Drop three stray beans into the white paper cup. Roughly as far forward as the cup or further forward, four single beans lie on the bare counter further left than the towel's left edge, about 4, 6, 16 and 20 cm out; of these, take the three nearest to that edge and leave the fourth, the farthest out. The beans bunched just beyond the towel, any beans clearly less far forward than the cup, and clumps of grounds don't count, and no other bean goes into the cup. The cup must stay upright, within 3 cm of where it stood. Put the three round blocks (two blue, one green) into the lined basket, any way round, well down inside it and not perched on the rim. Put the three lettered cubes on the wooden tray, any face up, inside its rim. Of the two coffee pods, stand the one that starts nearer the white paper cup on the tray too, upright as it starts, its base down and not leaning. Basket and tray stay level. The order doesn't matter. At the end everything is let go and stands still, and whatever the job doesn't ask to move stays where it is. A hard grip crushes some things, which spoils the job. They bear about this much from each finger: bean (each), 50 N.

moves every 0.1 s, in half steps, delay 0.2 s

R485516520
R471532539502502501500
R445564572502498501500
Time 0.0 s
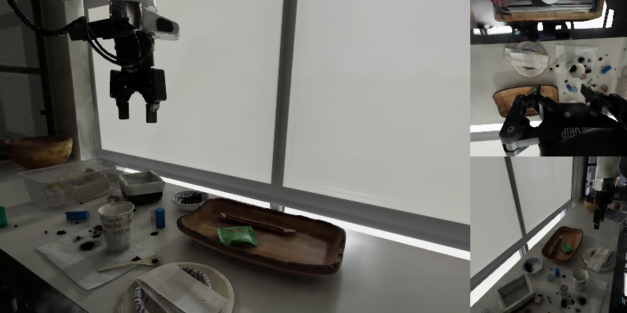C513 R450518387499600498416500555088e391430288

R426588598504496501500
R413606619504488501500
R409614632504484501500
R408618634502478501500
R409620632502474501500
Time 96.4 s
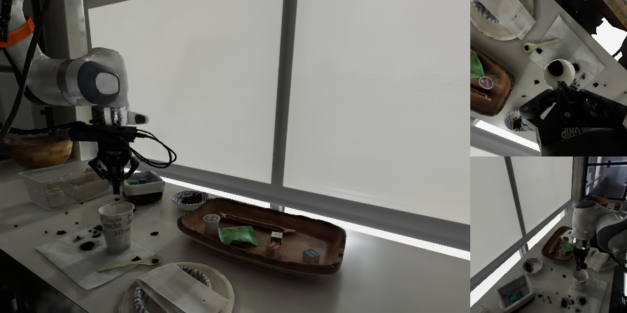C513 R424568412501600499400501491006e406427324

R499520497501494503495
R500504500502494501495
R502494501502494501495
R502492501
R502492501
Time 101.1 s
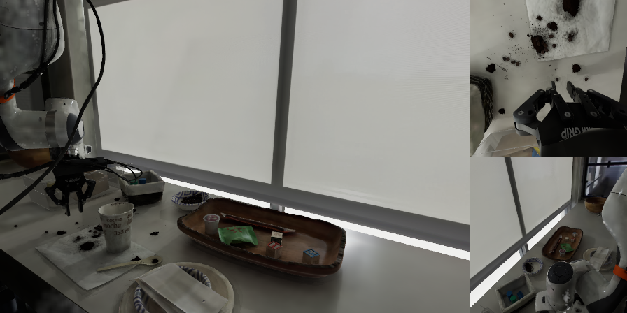C513 R376596440500600500432500427032e402447364

R503498497
R501498496
R501498496
R501498496
R501498496
R501498496
R501498496
R501498498
R501498496
R501498496
R501498496
R501498496
R501498496
R501496498
R501496498
R499496497
R499496497
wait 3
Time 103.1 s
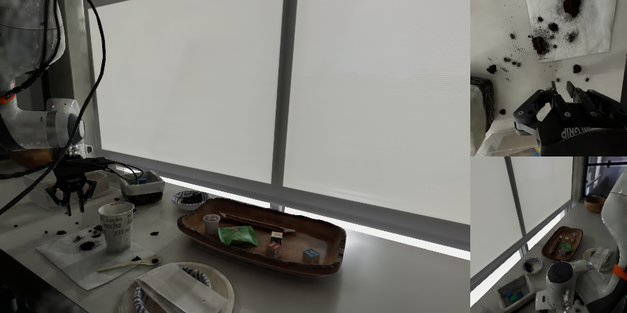C513 R376596440501600500431501427032e402447364

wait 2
R499516502
R499530502
R499542502
R499552502
R501550504
R502544507
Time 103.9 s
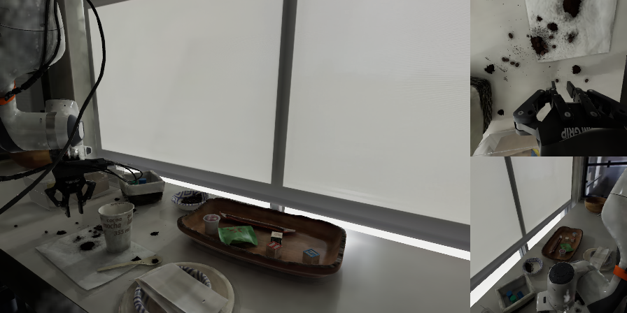C513 R376598439500600500432500426032e402447364

R501536511
R500528513
R499524515
R499522515
R499522515
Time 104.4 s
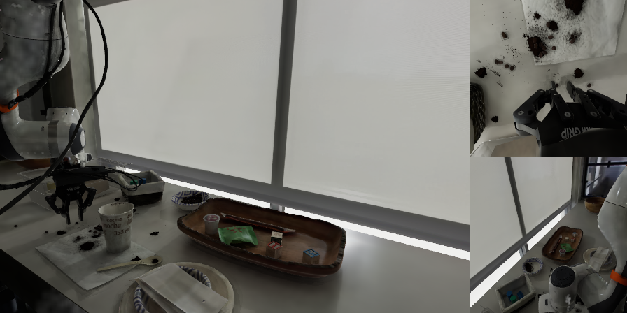C513 R376602438499600500433500426032e402450367

R499522516
R499520516
R499520516
R499518516
R499518516
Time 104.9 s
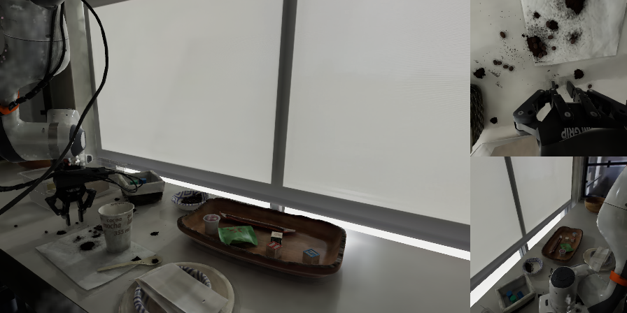C513 R376603438499600500433500426032e402450368

R497516516
R496512511
R498506508
hold
hold
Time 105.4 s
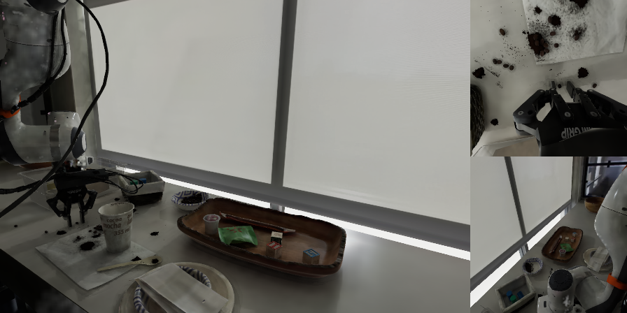C513 R376605440500600501432501427032e401452369

R501502496
R501502496
R501498496497500501468
R501494496497500501468
R502496494497500501471
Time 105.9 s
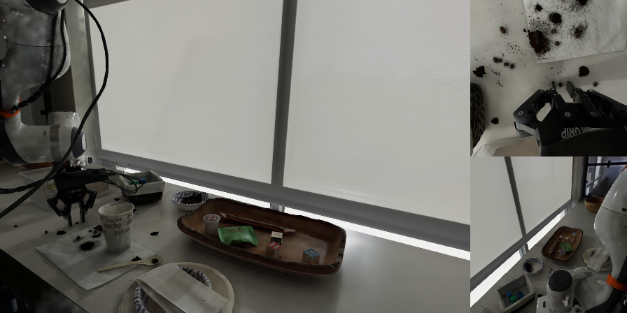C513 R376605441500600501431501427031e401452369

R502490492497500501481
R502490492497500501490
R502490492497500501495
R502490492497500501495
R502490492497500501495
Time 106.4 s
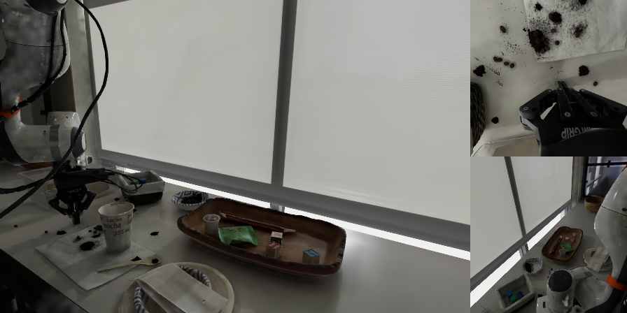C513 R376605441500600501431501427006e401452369

R502490492
R502490492
R502490492
R501490492
R501492492
R500494494
R500496494
R502500494
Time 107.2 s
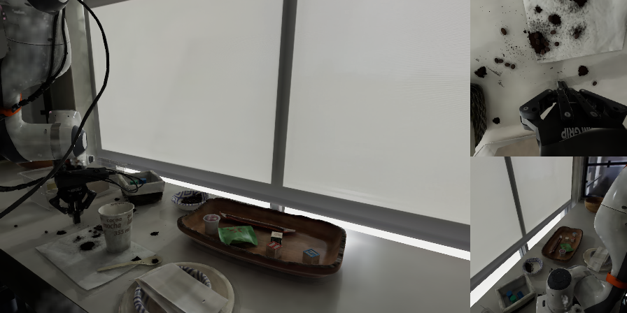C513 R376604440500600500431500428006e402452369

R501500496
hold
hold
hold
hold
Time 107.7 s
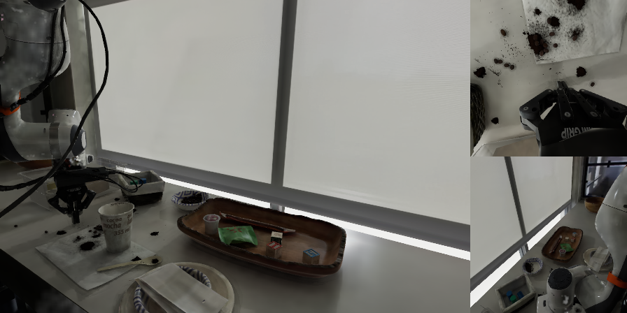C513 R376603440500600500431500427006e402450366

R502478501
R502458501
R523418487
R545384471
R579368446
R606362427
R623368412
R630378404
